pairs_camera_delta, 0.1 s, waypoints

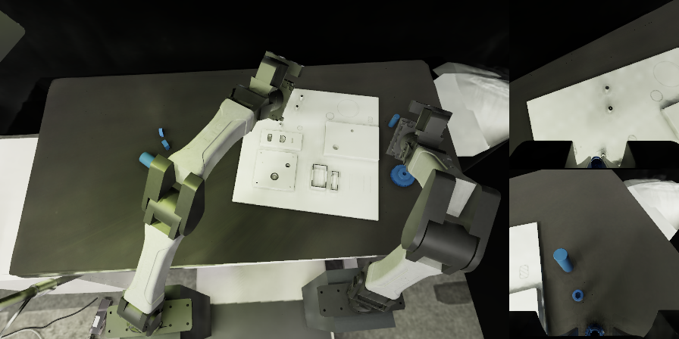R 403 -50 945, 26 -28 92, 93 34 -16, 39. L 60 -159 926, 36 -27 89, 86 45 -21, 10. Camera 877, -1 -40 -92

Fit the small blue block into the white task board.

R: position x=+0 y=+0 z=+0 rotation rx=+0.0 ry=-0.4 rz=-0.3 grip=+1 | L: position x=+5 y=+9 z=+7 rotation rx=-1.7 ry=-1.3 rz=+0.8 grip=-10
